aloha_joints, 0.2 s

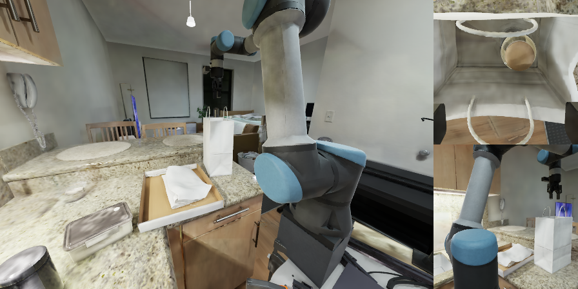R joints -194 -72 66 -84 -90 -88, 636 -20 355, 0 0 -100, 96 -27 0, 80. Camera -130 440 323, 82 -50 -29, -52 -86 1
[-3.384, -1.250, 1.149, -1.466, -1.573, -1.542, 0.94]

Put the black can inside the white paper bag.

[-3.345, -1.247, 1.171, -1.498, -1.569, -1.503, 0.95]
